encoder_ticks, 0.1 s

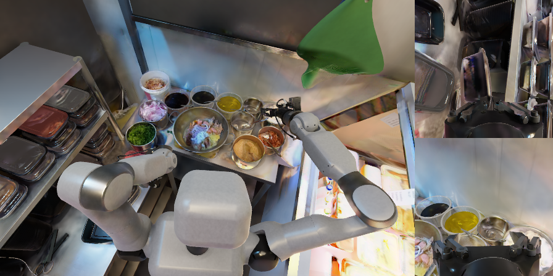R joints -85 -35 52 96 122 -26 0, 654 -308 314, 78 25 -58, 29 -96 -1, 88. L joints 70 86 -44 -134 -16 -35 78, 262 414 281, -1 89 -45, -1 45 89, 7. Camera -89 -17 1141, 54 1 -84, 6 -100 2
1079,1646,2635,3136,3433,1754,2049,88,2841,3022,1549,519,1867,1655,2938,7

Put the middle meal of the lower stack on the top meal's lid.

1079,1646,2635,3136,3433,1754,2049,88,2840,3020,1520,504,1850,1670,2944,0
